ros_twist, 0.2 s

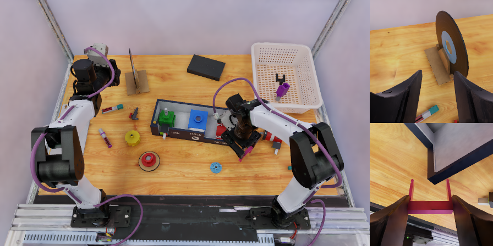R 239 -202 59, 2 1 -100, 67 -74 0, 58. L 498 296 207, 95 -19 -26, -18 -98 3, 44. Camera -171 17 974, 50 1 -87, 1 -100 0

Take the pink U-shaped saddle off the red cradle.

right_twist: {linear: {x: -0.001, y: -0.001, z: 0.003}, angular: {x: 0.01, y: 0.02, z: -0.02}}
right_gripper: {position: 0.017}
left_twist: {linear: {x: 0.000, y: 0.000, z: 0.000}, angular: {x: 0.00, y: 0.00, z: 0.00}}
left_gripper: {position: 0.044}
